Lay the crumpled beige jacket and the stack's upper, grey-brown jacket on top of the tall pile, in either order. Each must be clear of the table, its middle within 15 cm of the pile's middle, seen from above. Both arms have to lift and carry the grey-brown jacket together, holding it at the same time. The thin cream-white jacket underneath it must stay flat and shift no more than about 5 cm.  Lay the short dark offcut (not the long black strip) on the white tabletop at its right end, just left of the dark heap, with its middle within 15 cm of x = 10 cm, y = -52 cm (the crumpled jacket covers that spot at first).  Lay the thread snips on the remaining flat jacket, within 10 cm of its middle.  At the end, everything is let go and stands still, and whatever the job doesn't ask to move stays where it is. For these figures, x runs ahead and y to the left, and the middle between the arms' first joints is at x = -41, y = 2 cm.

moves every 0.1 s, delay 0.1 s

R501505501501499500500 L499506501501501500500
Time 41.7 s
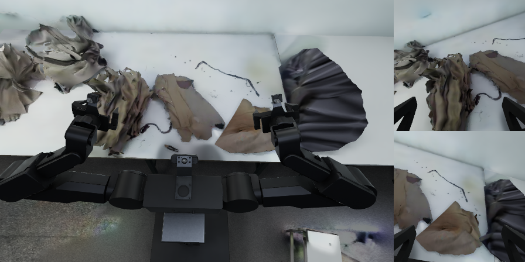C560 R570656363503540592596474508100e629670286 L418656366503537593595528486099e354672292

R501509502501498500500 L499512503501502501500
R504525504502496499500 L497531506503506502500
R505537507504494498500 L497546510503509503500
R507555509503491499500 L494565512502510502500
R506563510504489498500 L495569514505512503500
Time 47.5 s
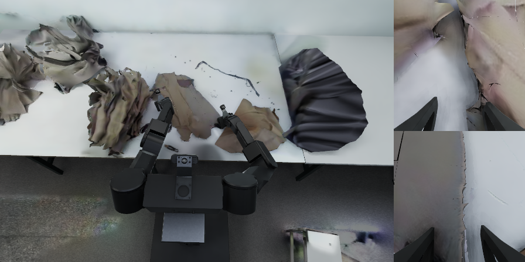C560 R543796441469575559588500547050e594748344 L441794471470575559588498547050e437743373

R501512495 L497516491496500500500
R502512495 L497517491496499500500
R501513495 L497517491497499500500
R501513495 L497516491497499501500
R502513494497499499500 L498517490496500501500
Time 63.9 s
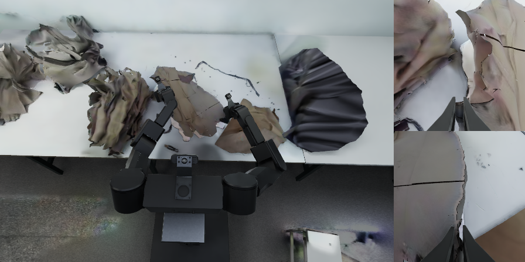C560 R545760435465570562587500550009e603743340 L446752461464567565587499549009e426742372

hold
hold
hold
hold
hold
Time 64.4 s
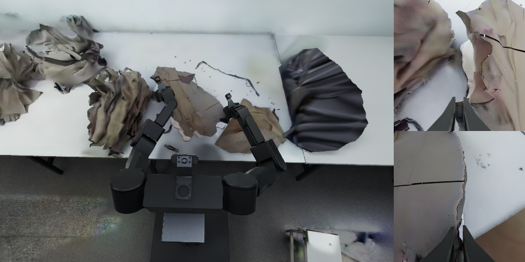C560 R545760435465570562587500550009e603743340 L446752461464567565587499549009e426742372

hold
hold
hold
hold
hold
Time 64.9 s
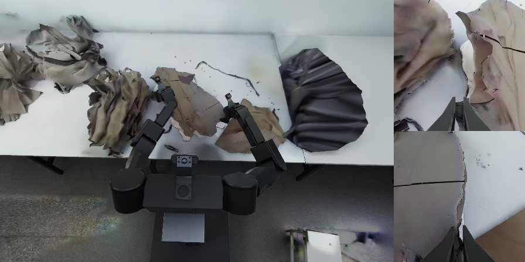C560 R545760435465570562587500550009e603743340 L446752461464567565587499549009e426742372

hold
hold
hold
hold
hold
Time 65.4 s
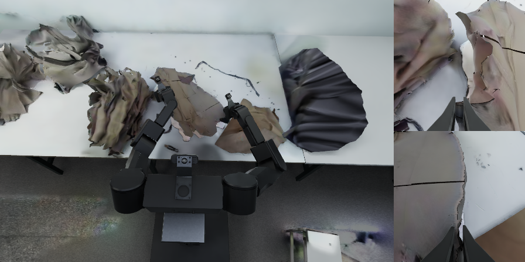C560 R545760435465570562587500550009e603743340 L446752461464567565587499549009e426742372

hold
hold
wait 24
R500495500501500501492 L500494500
R500490500 L500487500501500501491
R500475500502499502492 L501467502503500502491
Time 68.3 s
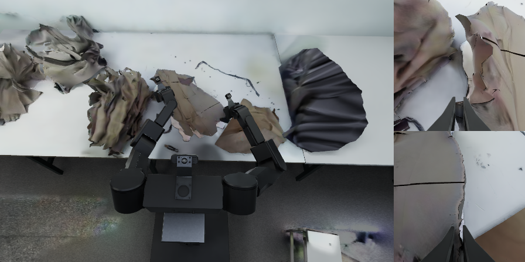C560 R545759435465570562587500550009e603742340 L446752461464567565587500549009e426741372

R500462501504500502493 L503450503505501503491
R501445504507500502493 L502433505508502503491
R500437504508499503493 L500427504508502503491
R500437503507499503493 L501427503508502504491
R499440502507500503493 L502427503508501504491
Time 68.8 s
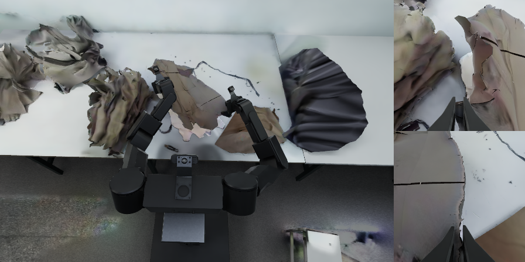C560 R546741435462566565587500550009e604738343 L447728461463562569588500547009e424731377

R496441502507499503493 L500429502508501504491
R493443500507499503493 L499433501506501500491
R486446501507500503493 L494444497505502494491
R474449500507498504493 L481443495506501498491
R456450500506494504493e483478530 L461441491507498500491
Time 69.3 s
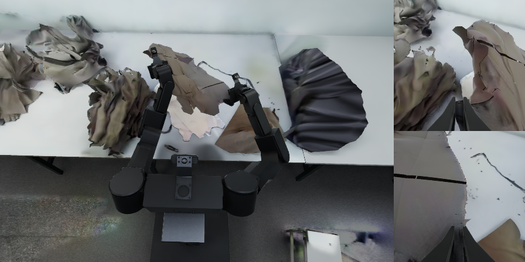C560 R545716436461558572588500548009e604730349 L446697462461551577590503544009e436729380

R447453499505492503493e479473533 L451446487506495499491
R439467498503491500493 L443467484503494496491
R435481497502490500493 L440481484502494496491
R430491497501490499493 L434491482501494497491
R428494497501491500493e463484529 L430494482501493499491e475503495
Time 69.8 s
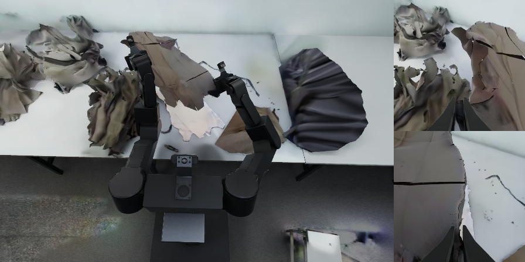C560 R522699437452551571583501556009e593722363 L422679456456547577587501549009e434726381

R429494496501491500493e463481527 L429495481502493498491
R433495497501492498493 L432496481501494498491
R433495498500492499493 L429496480501494499491
R431496497501492499493 L427496480501493499491e472498493
R432495498501492499493 L428496480501493500491e475497493
